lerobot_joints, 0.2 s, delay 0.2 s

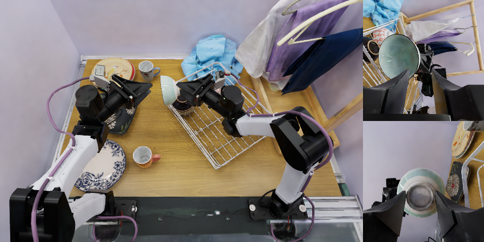R joints 32 106 51 60 -16 81, 391 34 217, 67 74 7, 17 -6 -98, 50. L joints -6 66 38 26 33 -72, 343 153 280, 78 -62 -4, -15 -25 96, 39. Camera -111 42 853, 49 -1 -87, -1 -100 0
{"right_j1.pos": 32.3, "right_j2.pos": 106.3, "right_j3.pos": 50.9, "right_j4.pos": 59.9, "right_j5.pos": -15.7, "right_j6.pos": 80.5, "right_grip.pos": 57, "left_j1.pos": -5.6, "left_j2.pos": 66.3, "left_j3.pos": 38.1, "left_j4.pos": 26.2, "left_j5.pos": 33.1, "left_j6.pos": -72.1, "left_grip.pos": 45}

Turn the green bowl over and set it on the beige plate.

{"right_j1.pos": 32.6, "right_j2.pos": 105.7, "right_j3.pos": 51.4, "right_j4.pos": 62.7, "right_j5.pos": -15.2, "right_j6.pos": 81.7, "right_grip.pos": 11, "left_j1.pos": -5.8, "left_j2.pos": 64.7, "left_j3.pos": 36.9, "left_j4.pos": 28.1, "left_j5.pos": 31.8, "left_j6.pos": -73.3, "left_grip.pos": 44}
